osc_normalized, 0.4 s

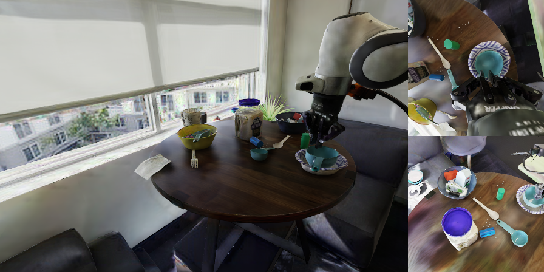R 479 -8 91, 12 -12 -99, -90 42 -16, 20. Camera 295 642 374, 68 -63 -37, -70 -71 -7

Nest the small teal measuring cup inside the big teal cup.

[0.303, -0.038, -0.033, -0.082, 0.070, 0.209, 0.54]
